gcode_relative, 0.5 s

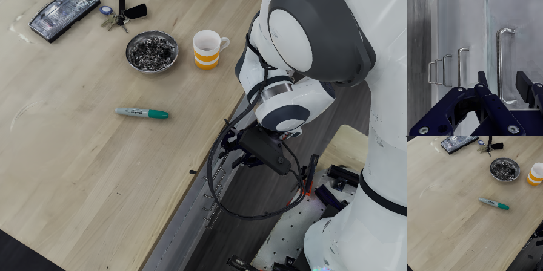R 333 -64 -97, 36 45 -82, 89 11 45, 41. Camera 153 297 819, 27 -37 -89, -81 -59 0

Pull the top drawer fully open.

G91 G1 X-16.2 Y-2.7 Z-16.8 A-0.1 B0.1 C0.0 S41.6
